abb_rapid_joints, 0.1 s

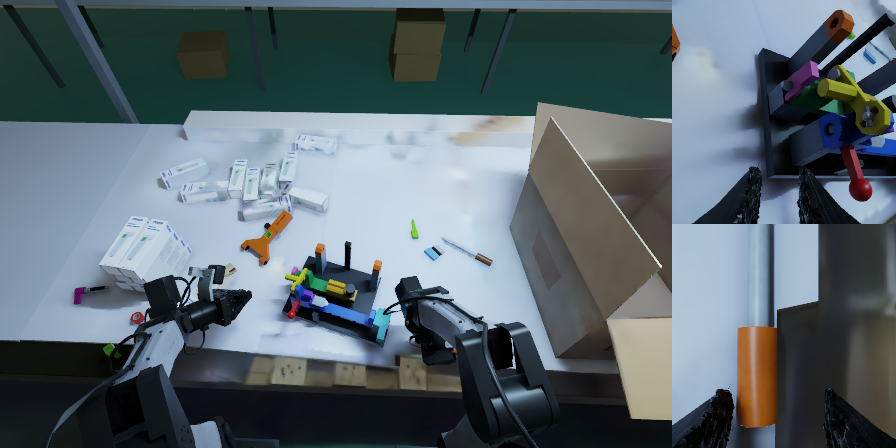R joints 14 96 49 -52 28 105, 235 -255 28, -3 -50 -87, -100 0 3, 47. L joints 27 79 37 -14 57 15, 317 231 126, 65 -62 -45, -36 -77 53, 21. Camera -53 -8 872, 62 3 -78, 4 -100 -1
T_ROB_R: MoveAbsJ [13.8,96.5,49.0,-51.7,28.2,105.1], vmax, fine, tool0;
T_ROB_R: g_MoveTo 47.0;
T_ROB_L: MoveAbsJ [26.9,79.3,36.8,-13.5,56.9,15.2], vmax, fine, tool0;
T_ROB_L: g_MoveTo 21.2;

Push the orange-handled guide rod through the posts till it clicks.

T_ROB_R: MoveAbsJ [12.7,97.1,47.7,-46.8,28.4,102.2], vmax, fine, tool0;
T_ROB_R: g_MoveTo 47.3;
T_ROB_L: g_MoveTo 20.8;
